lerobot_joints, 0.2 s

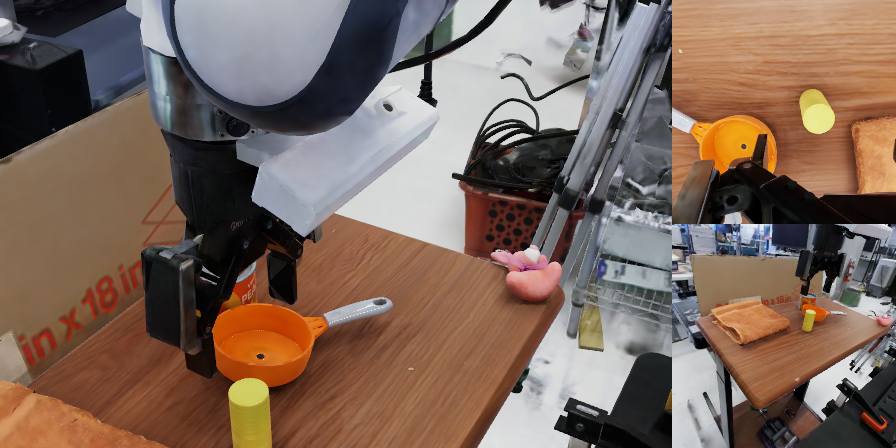R joints 3 15 3 -125 -3 140 8, 552 67 115, 0 0 -100, -2 100 0, 88. Camera 251 411 491, 47 -71 -53, -84 -55 0
{"j1.pos": 3.5, "j2.pos": 15.0, "j3.pos": 3.4, "j4.pos": -125.5, "j5.pos": -3.1, "j6.pos": 140.1, "j7.pos": 7.8, "grip.pos": 100}

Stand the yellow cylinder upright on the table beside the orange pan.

{"j1.pos": 3.3, "j2.pos": 15.0, "j3.pos": 3.4, "j4.pos": -125.2, "j5.pos": -3.0, "j6.pos": 140.0, "j7.pos": 7.3, "grip.pos": 100}
